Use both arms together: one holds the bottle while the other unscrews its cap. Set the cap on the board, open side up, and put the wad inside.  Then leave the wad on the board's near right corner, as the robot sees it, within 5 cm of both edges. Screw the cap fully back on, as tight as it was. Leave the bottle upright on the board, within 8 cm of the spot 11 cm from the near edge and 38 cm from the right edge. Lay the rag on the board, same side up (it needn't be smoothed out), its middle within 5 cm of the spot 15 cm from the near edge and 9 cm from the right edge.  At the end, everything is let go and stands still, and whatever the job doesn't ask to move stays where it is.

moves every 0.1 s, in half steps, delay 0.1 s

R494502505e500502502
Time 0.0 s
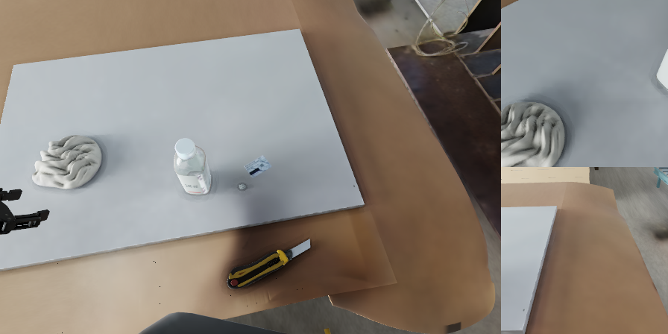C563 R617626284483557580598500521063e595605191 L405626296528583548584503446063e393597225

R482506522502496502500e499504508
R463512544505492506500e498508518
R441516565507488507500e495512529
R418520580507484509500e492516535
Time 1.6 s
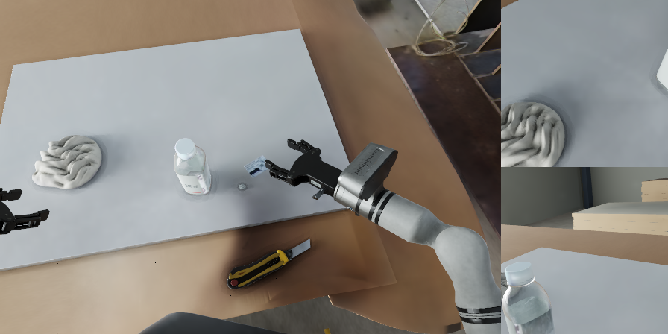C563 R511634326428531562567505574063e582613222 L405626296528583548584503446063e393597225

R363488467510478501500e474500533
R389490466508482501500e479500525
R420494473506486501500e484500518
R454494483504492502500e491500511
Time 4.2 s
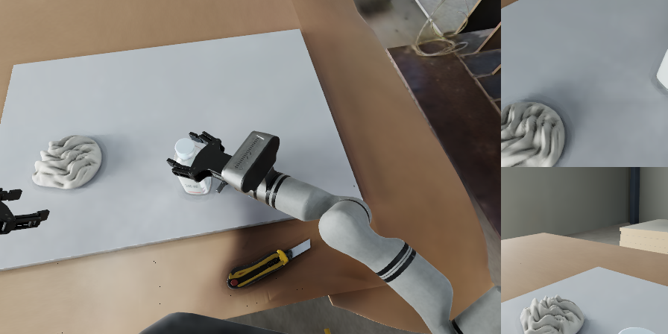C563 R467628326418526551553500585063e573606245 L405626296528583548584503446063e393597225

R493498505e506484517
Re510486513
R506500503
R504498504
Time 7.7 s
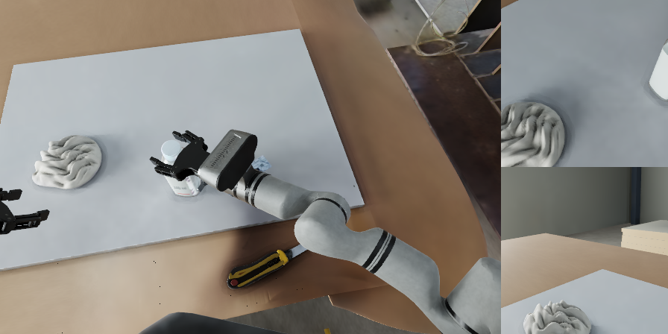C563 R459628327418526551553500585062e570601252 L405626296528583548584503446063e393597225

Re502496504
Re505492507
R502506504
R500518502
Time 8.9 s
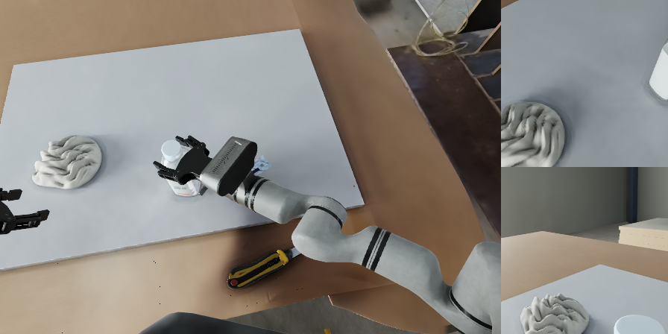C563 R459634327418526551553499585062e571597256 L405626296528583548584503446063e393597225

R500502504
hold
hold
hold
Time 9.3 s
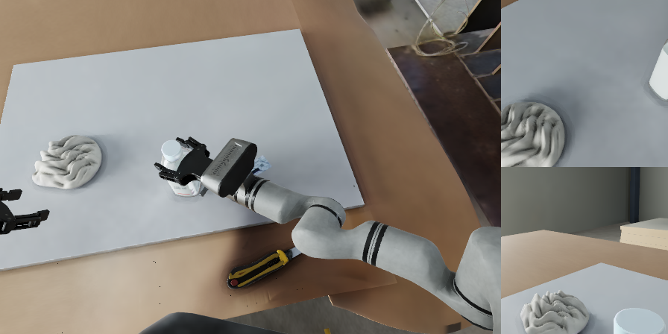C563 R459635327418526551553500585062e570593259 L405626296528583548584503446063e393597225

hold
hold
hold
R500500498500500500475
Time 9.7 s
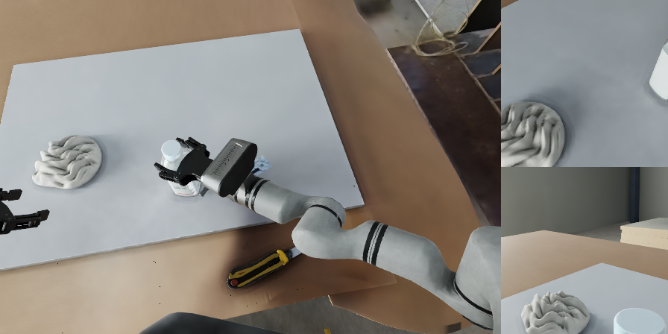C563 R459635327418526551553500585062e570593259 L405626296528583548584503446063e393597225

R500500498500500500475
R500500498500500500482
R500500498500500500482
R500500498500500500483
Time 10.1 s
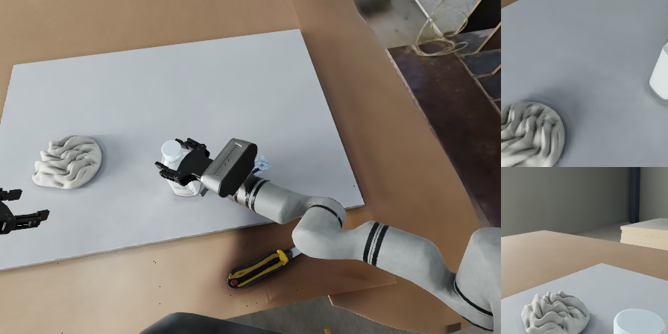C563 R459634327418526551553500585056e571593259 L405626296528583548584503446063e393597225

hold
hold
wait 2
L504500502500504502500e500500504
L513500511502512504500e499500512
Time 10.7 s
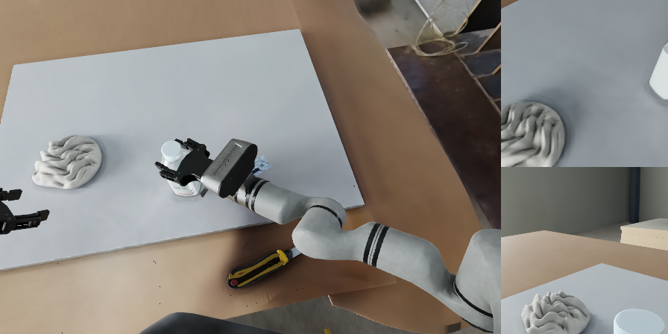C563 R459634327418526551553500585056e571593259 L405626296528583548584503446063e393597225

L529502521505526509500e497498527
L542500531506538515500e497496541
L553500538508550519500e496494555
L561498543513560523500e499492563
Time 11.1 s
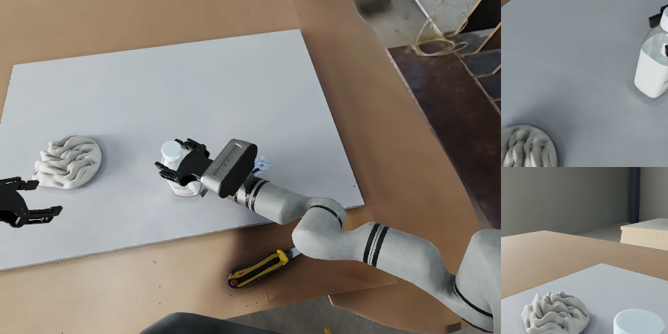C563 R459634327418526551553500585056e571593258 L412627301531584544569511429063e393596231

L569496544515568526500e504488570
L574492546518574530500e507482578
L576490546520578534500e509478583
L575488544520582536500e514472585
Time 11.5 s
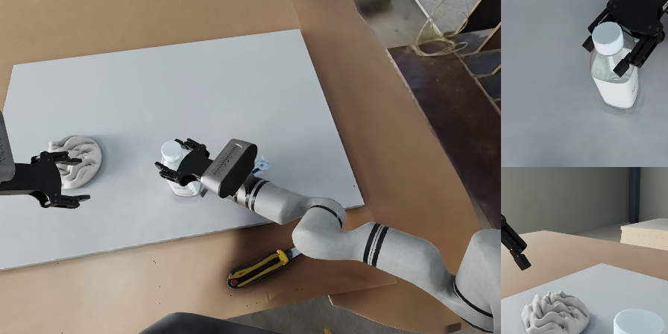C563 R459634327418526551553500585056e571593258 L426627309535586537522530407063e394593245

L575484542522584538500e518466585
L571480540525582539500e523462582
L565478539525582541500e527458577
L559476538525580541500e530454573
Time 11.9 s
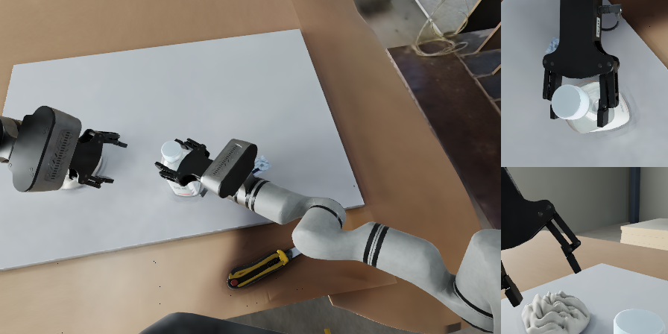C563 R459634327418526551553500585056e571593258 L441624317530590531456542420063e398587261

L552474536525574541500e532452567
L546472535525568539500e533452559
L540472532522564538500e532454551
L533472528520556536500e531456543
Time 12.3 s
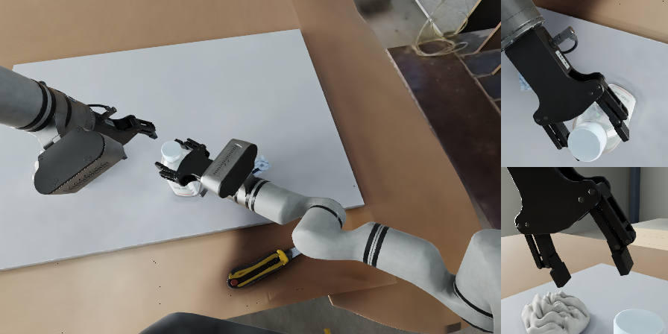C563 R459634327418526551553500585056e571593258 L451619324520592533412532464063e404578274

L527474525518546530500e528460535
L519476522513536525500e523468526
L512482517510526519500e516474518
L507488509507514511500e509484511
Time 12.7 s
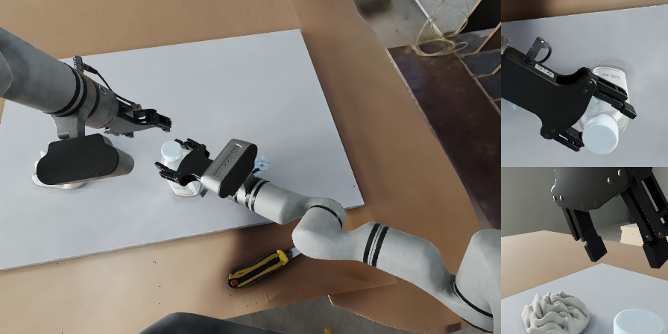C563 R459634327418526551553500585056e571593258 L456615328512592538401515496063e409571280

L502494504502506504500e504494504
hold
hold
hold
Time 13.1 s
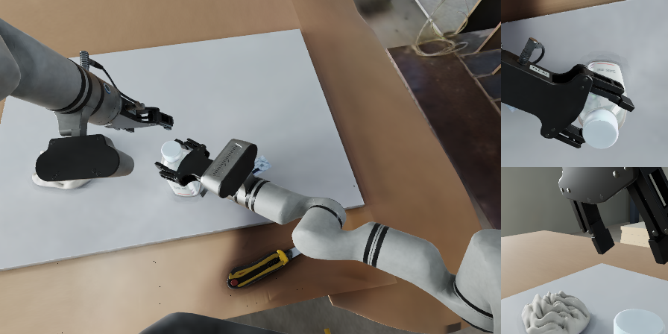C563 R459634327418526551553500585056e571593258 L456614329511591539401512501063e410570282

hold
L506506497490492501500
L511514493480486504500
L519518488474486505495
L519518488474484503495e531460523
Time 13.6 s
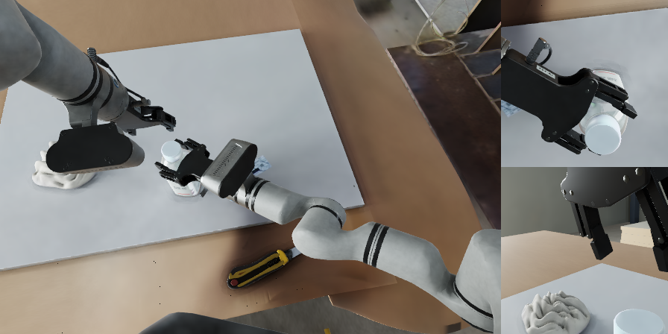C563 R459634327418526551553500585056e571593258 L457616328507595531401510493062e414567284

L519518488474484503493e526456517
L515512492478486502500
L511508495484490502500
L511510493484492502500
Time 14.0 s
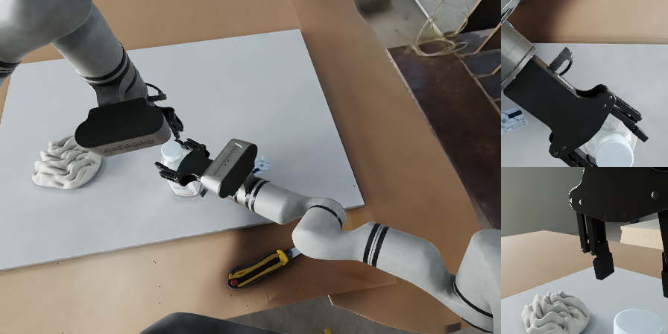C563 R459634327418526551553500585056e571593258 L460619326503599515402506481055e420561288

L511512491484490502500e525478509
L513512490484490502500e525476509
L508510497488492501500
L506512499492496501500
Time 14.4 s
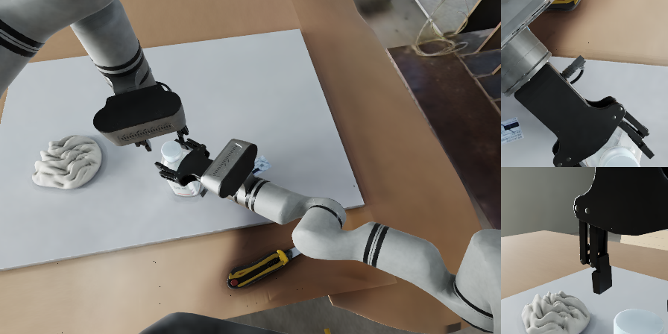C563 R459634327418526551553500585056e571593258 L462621325501600504404502473055e425558290

L506514497494498501500
L504510498496498502500
L504510498e500490500
L502510498e494490499
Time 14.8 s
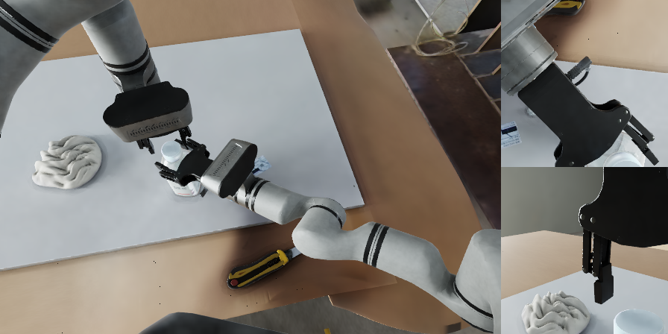C563 R459634327418526551553500585056e571593258 L463623324500600500404500471055e428558290

L498508502
L500506502
L500508500
L500510498
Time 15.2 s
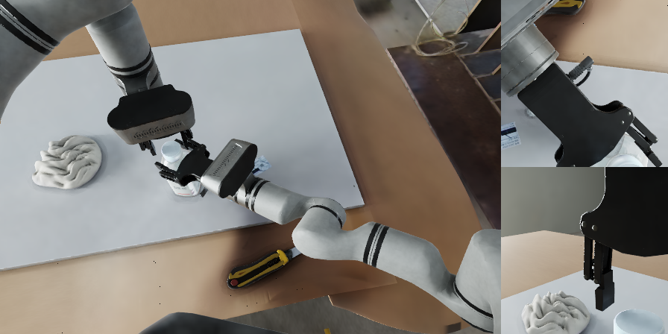C563 R459634327418526551553500585056e571593258 L463624324500600500404500471055e427557290

L498508498
L498508500
L500508500
L500510498e494494499
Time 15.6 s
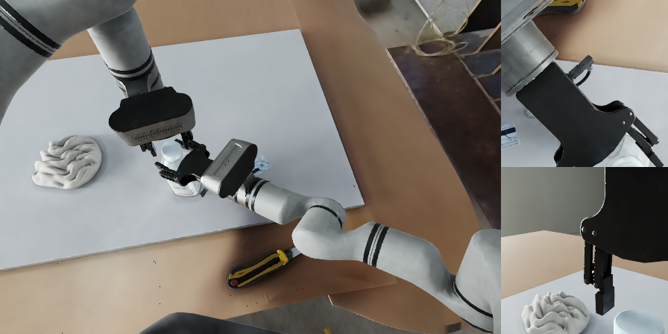C563 R459634327418526551553500585056e571593258 L463625324500600501404500471055e427557290

L498510498e494494499
L498506502
L500506500
L498508500
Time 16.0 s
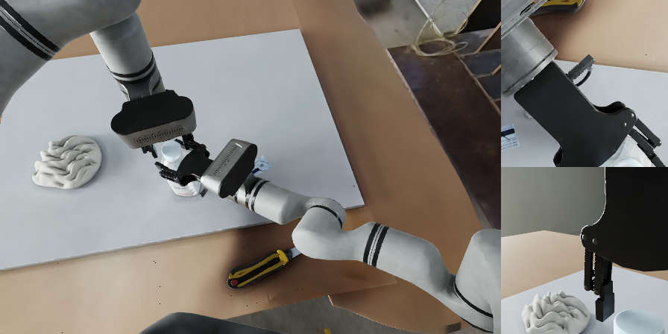C563 R459634327418526551553500585056e571593258 L463627324500600500404500471055e426557290

L500508498
L500506498500500500467
L500504498500500500467
L500502500498498500478
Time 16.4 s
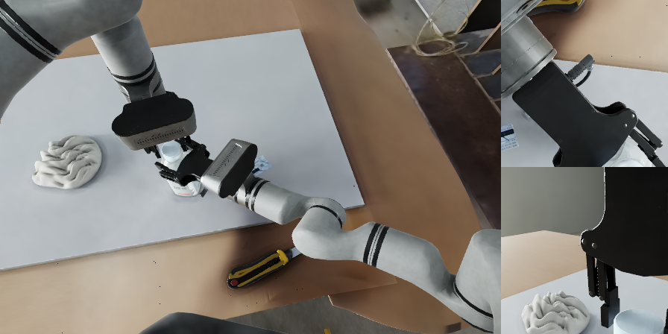C563 R459634327418526551553500585056e571593258 L463628324500600501404500471040e426557290

L498502500498498500486
L498502500500500500486
L498502500500500500486
hold
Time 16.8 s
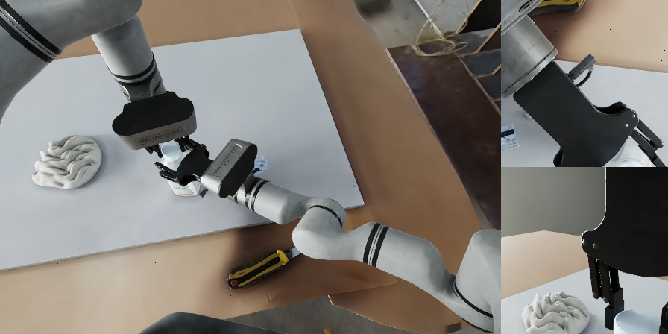C563 R459634327418526551553500585055e571593258 L463628324500600500404500471037e426557290

hold
hold
hold
L498502500500454500506
L498502500500406500500
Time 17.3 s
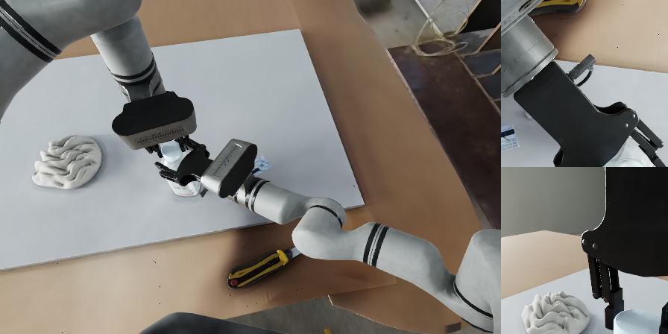C563 R459634327418526551553500585055e571593258 L463628324500600500410500457037e426558290

L500502500500392500500
L500502500500394500500
L500502500500394500500
L500500500500394500500
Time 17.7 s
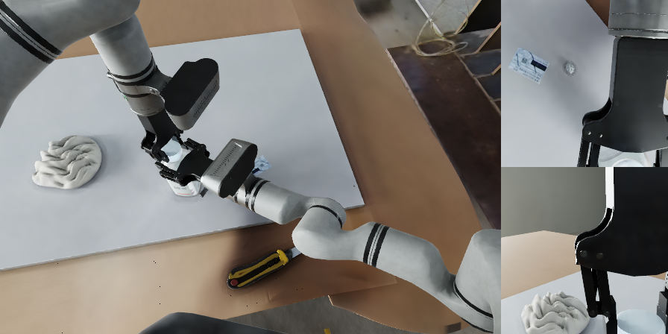C563 R459634327418526551553500585055e571593258 L463628324500600500461500408037e426559290

L500500500500424500500
L500498500500454500500
L500496502500462500500
L500496502500462500500
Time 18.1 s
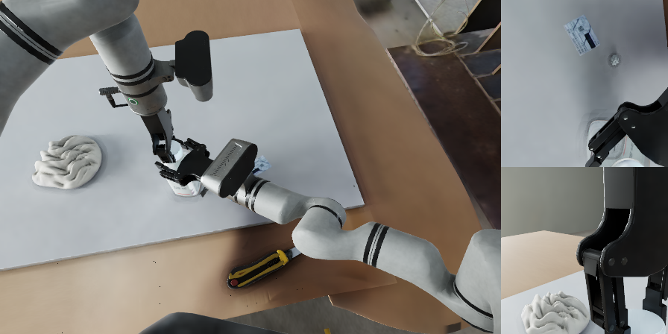C563 R459634327418526551553500585055e571593258 L463627324500600500512500401037e426559290

L500496502500460500500
L500496502500460500500
L500496502500460500500
L500496502502460502500
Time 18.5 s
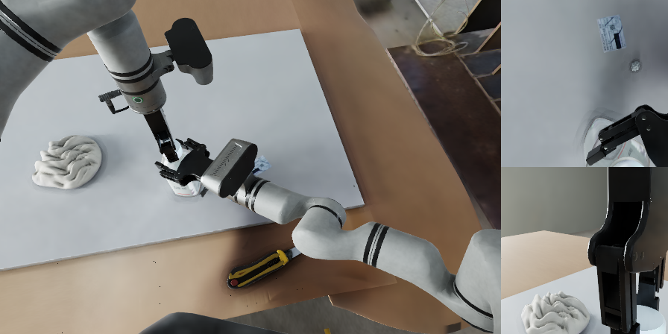C563 R459634327418526551553500585055e571593258 L463626324501600499540499408037e427559290

L500498502502430502500e496490500
L500498502500402500500e496492500
L498490504500442500500
L498480504500486500500
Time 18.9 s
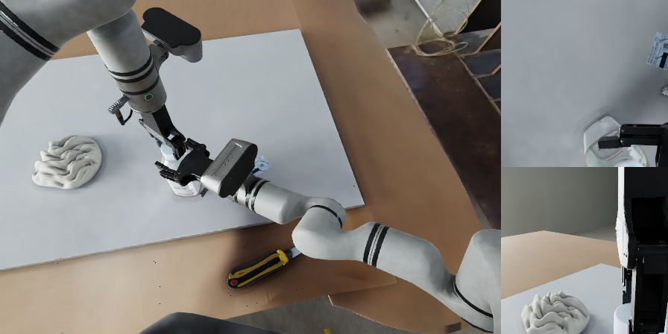C563 R459634327418526551553500585055e571593258 L463626324500600499580499440037e427558290

L498472504
L498470504
L498470504
L502470502
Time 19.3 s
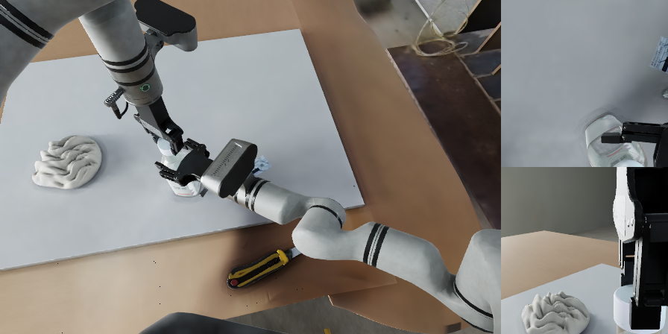C563 R459634327418526551553500585055e571593258 L463622324500600499582500443037e427556290

L504472500
L504472500e498468498
L502482502e496474496
L502490504
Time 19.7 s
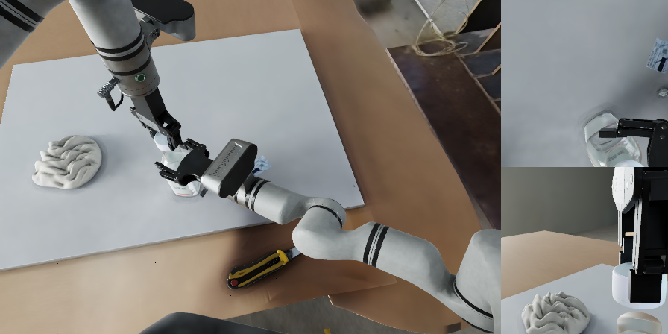C563 R459634327418526551553500585055e571593258 L463617324500600499582500443037e428552290

L502496500
L502496500
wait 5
R500500500500500500514
R500500500500500500509
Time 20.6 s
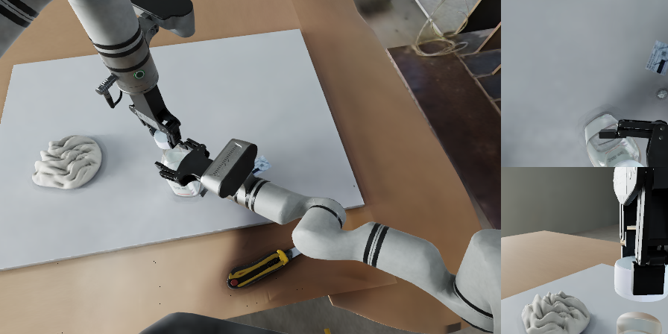C563 R459634327418526551553500585055e571593258 L463616324500600500582500443037e427550290

R500500500500500500507
R500498502
R498496504
R498496504
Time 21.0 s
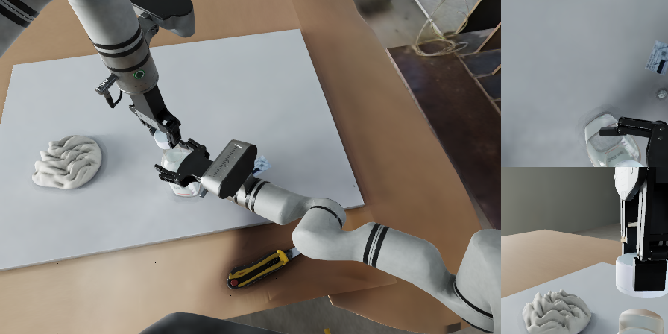C563 R459635327418526551553500585062e571594258 L463616324500600500582500443037e427550290

R498496502
R519494490
R536490478
R558490475496502502500
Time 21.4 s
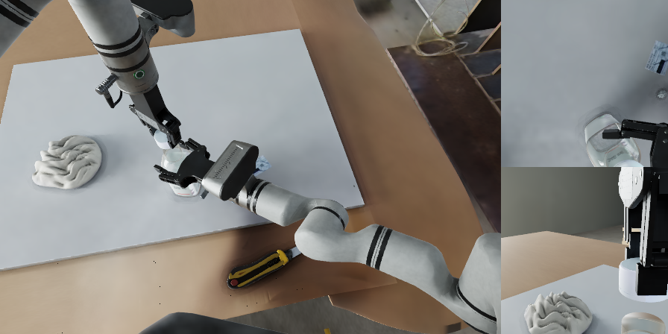C563 R462633324418525551552499585062e575595256 L463616324500600500582500443037e427550290

R567490472494502505500
R564488479
R564476501492504515500e556422528
R566464515485506526500
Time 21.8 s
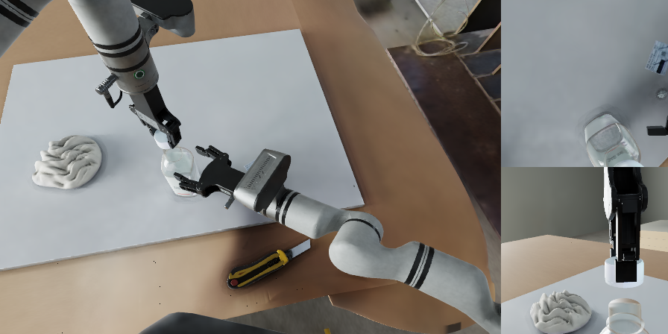C563 R472631319417524550553507585062e585594251 L463616324500600500582500443037e427550290

R570444532493504527500
R562444529489504529500
R559450525489504527500
R557448526487504530500e525490487
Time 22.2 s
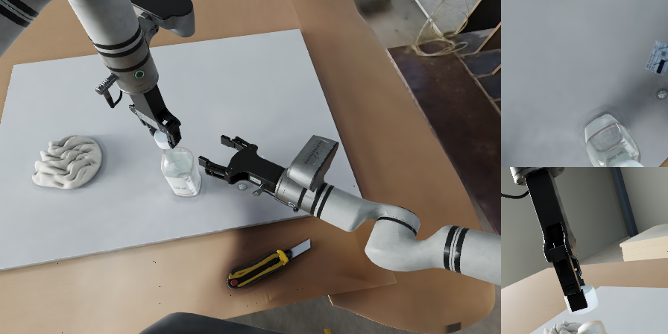C563 R485622323415512551552528580062e591580257 L463616324500600500582500443037e427550290

R551460520489504525500e522502483
R544472517490504519500
R523484509459502533500
R509494505433502544500e502502498
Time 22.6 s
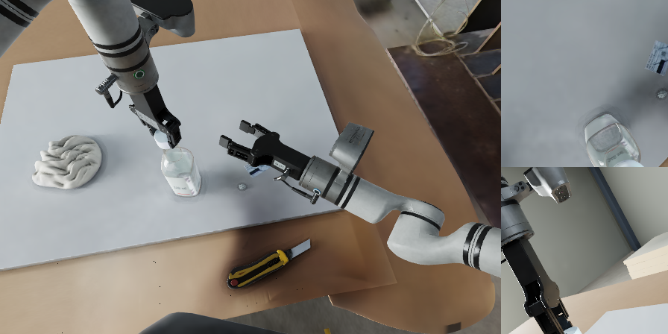C563 R494614327415502553547549573062e594578255 L463616324500600500582500443037e427550290

R500496500425500547500e502506496
R500502498425500547500
R500504500425502547500
R498498502423502549500
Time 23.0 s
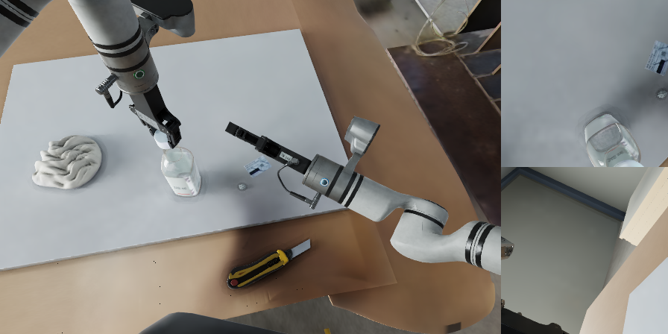C563 R494614327415501553521592532062e594578255 L463616324500600500582500443037e427550290

R498496500423500549500
R500496502425500549500e502506496
R500496502425502549500e505510491
R502504500425502547500
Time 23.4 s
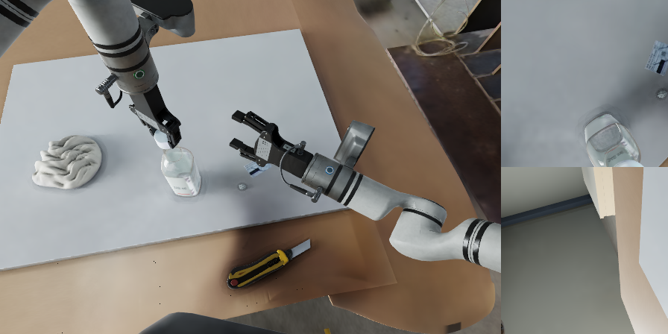C563 R494613328415500553484595474062e593577257 L463616324500600500582500443037e427550290

R500502498423500547500
R498496500423500547500
R500496502457500527500e503506494
R500496502493500507500e507514489
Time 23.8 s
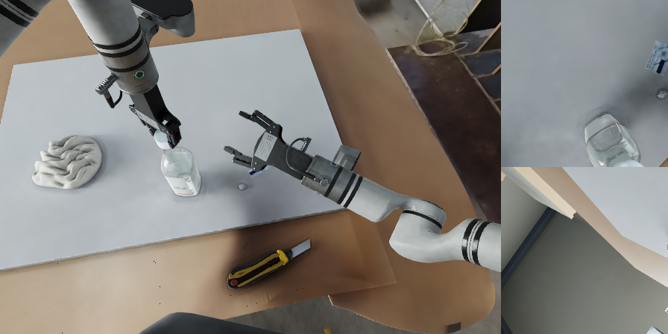C563 R494613327415501553457557430062e593576257 L463616324500600500582500443037e427550290

R504504502
hold
hold
hold
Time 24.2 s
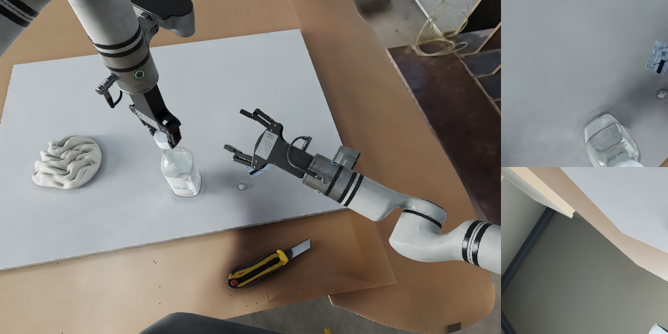C563 R494614328415501553457558431062e593578256 L463616324500600500582500443037e427551290

L504502504504502498500e494502499
L515506512509502489500e479506494
L529508523513502476500e458512489
L539506528516502468500e444516482
L549498527520502462500e433518473
